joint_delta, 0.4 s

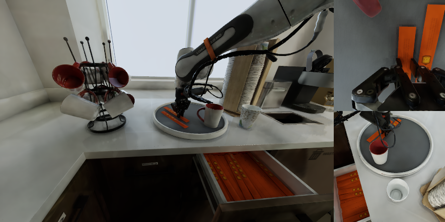R joints 9 37 -2 -89 0 127 6, 702 90 43, 1 -1 -100, -2 100 -1, 20. Camera 268 490 336, 74 -52 -42, -56 -83 3

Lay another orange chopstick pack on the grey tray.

R499498500498509500495480
